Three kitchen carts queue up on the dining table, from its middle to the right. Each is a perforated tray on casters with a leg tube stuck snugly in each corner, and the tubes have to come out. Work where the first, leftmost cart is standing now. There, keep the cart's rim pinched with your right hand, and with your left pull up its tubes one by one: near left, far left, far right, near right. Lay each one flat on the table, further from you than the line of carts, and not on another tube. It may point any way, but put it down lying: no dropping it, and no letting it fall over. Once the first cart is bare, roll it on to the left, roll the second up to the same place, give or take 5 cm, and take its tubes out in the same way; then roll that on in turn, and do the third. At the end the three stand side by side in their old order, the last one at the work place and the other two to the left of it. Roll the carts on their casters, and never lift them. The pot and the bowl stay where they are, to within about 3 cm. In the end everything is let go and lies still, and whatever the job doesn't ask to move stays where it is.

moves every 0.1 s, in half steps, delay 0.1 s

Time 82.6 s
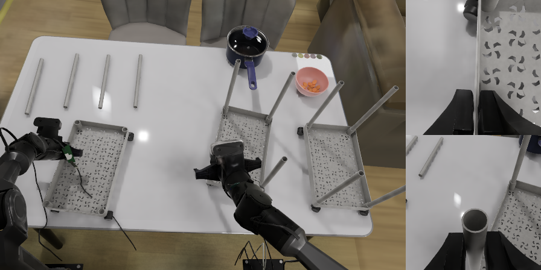C561 R529667333482557580597499523013 L412719353503592540599504484002

R495502492500508494490 L439512494496500498499
R495502492499508492490 L437510494496500498499
R493502492499508492490 L433508494496498498499
R498502494501508492490 L442510496
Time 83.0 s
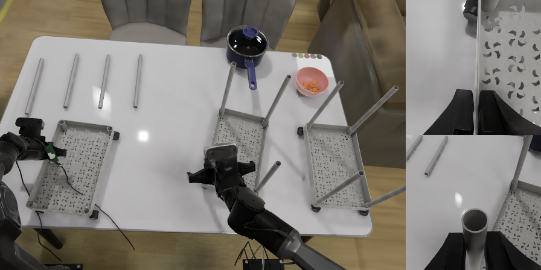C561 R524667331481557580597500524013 L400719353501592540599505486002

R498500494501510492490 L439510494498500498499
R495500492501510492490 L433508494498500496499
R498500494501510492490 L442508496
R500500494501510492490 L438506496498500498499
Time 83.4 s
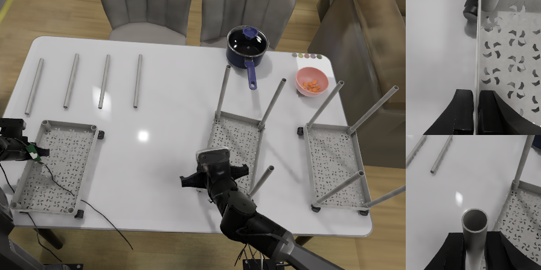C561 R520667328480558579597500524013 L387719352500592539599505489002

R500500494503510492490 L436506496498498498499
R502500496503510492490 L444506498
R508498499503510492490 L448506497498500496499
R512500503503512490490 L454504497498500498499
